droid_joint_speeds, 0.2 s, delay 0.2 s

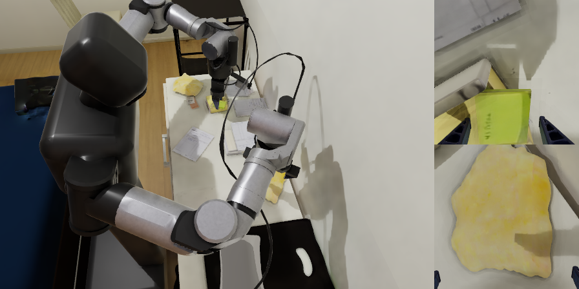R joints -87 -50 54 -86 -87 88 -89, 458 -93 110, 16 24 -96, 82 -58 -1, 103. L joints -78 84 -70 -106 96 78 70, 359 293 47, 4 -4 -100, -39 -92 2, 56. Camera 222 -541 879, 9 60 -80, 99 -15 0

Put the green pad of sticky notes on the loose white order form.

[0.00, 0.00, 0.00, 0.00, 0.00, 0.00, 0.00, 0.00, -0.03, 0.01, 0.01, 0.01, 0.02, 0.03, 0.01, 0.49]
